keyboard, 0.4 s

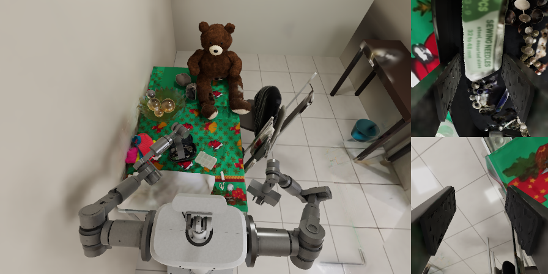R 324 1248 411, 0 100 1, -84 0 54, 44. L -157 1366 766, 2 100 -9, -27 9 96, 37. Camera 1395, 1 82 57, 100 -2 0

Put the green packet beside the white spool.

L> f2 w1 x1
